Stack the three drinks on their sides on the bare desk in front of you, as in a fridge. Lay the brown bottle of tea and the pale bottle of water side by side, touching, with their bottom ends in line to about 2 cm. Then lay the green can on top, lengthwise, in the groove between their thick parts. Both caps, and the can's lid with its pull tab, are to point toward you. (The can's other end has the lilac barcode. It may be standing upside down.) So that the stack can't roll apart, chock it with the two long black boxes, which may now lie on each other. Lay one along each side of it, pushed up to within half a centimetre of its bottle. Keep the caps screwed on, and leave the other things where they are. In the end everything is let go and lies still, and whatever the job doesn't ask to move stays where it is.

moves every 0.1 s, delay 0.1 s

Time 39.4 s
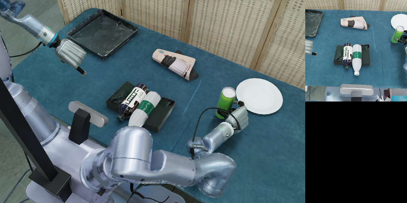C553 R577740426464501593593500536055e543681324 L424723463478597513584525452088e387613436

R502498500
R502498500
R502497500
R501498500
R501498500
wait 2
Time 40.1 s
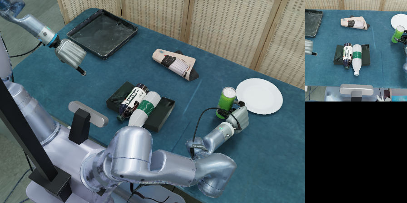C553 R578740426465500594594500535055e543681324 L424723463478597513584525452088e387613436

hold
R492498501500495495490
R483497503500490490490
R473498504500486484490
R467497504500484480490
R459496506499480477490
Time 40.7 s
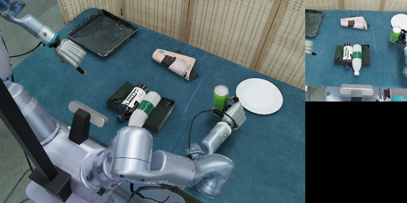C553 R570738427452507587586484549055e543682324 L424723463478597513584525452088e387613436

R457494507500478475490
R455493508500477474490
R454494507500477474490
R455493507500477474490
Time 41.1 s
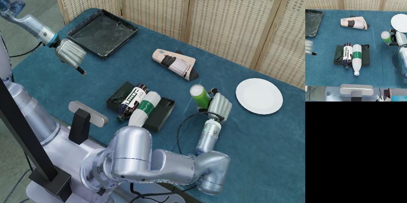C553 R553735429433528569556458571055e542682327 L424723463478597513584525452088e387613436

R457492507500477473490
R457492508501477474490
R457493508501477475490
R456493507500478474490
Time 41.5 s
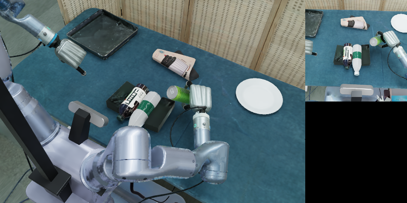C553 R535733432430555546511445583055e544677333 L424723463478597513584525452088e387613436

R456492507500478474490
R456492507500477475490
R458493507500477475490
R457493507499478475490
